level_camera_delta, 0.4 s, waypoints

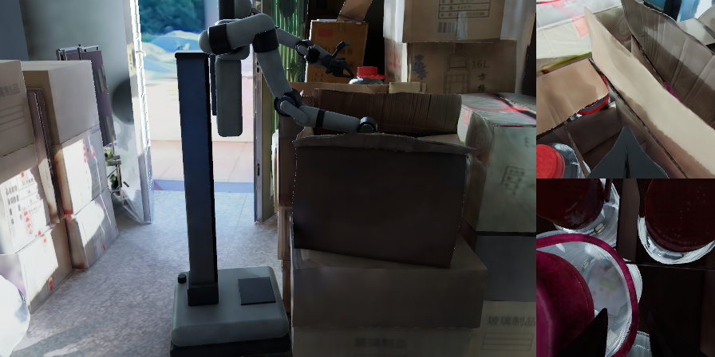R 449 604 1571, 47 88 8, -20 19 -96, 31. L 341 266 1959, 73 41 -54, -60 0 -80, 0. Base. Camera 1370, 0 34 94, 100 0 0

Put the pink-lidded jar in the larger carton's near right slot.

R498516500500500501501 L500500500500500500500
